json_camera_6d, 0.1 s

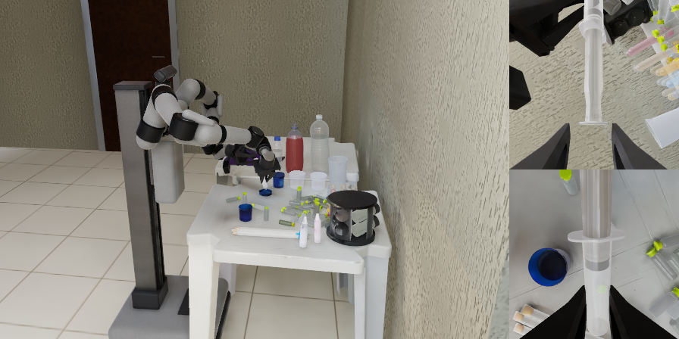R 37 44 1812, -11 72 68, 96 -9 25, 17. L 0 -50 1908, 85 25 -45, 20 65 74, 32. Camera 832, 0 -94 -34
{"right": {"position": [0.037, 0.044, 1.812], "rotation": [-0.245, -0.685, 0.686, 0.964, -0.094, 0.250], "gripper": 0.017}, "left": {"position": [0.000, -0.050, 1.908], "rotation": [-0.481, 0.720, -0.500, 0.201, 0.645, 0.737], "gripper": 0.032}}

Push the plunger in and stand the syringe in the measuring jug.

{"right": {"position": [0.037, 0.044, 1.812], "rotation": [-0.245, -0.685, 0.687, 0.964, -0.094, 0.250], "gripper": 0.011}, "left": {"position": [0.007, -0.045, 1.903], "rotation": [-0.491, 0.715, -0.497, 0.184, 0.643, 0.743], "gripper": 0.032}}
